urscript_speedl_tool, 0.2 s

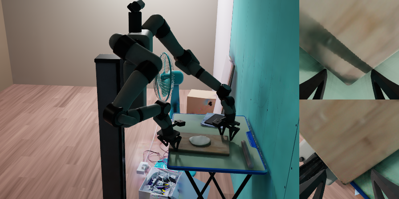R 109 811 1534, 21 96 19, 68 0 -73, 63. L 413 819 1663, -9 99 -7, -60 0 80, 63. Base. Camera 835, 0 34 94, 100 0 0

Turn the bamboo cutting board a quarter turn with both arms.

speedl(in_tool([0.005, 0.008, 0.015, -0.01, -0.03, 0.01]), a=5) # right
rq_move(93) # right
speedl(in_tool([0.017, 0.002, 0.006, -0.01, -0.02, 0.03]), a=5) # left
rq_move(93) # left
set_base([0.000, 0.000, 0.00])
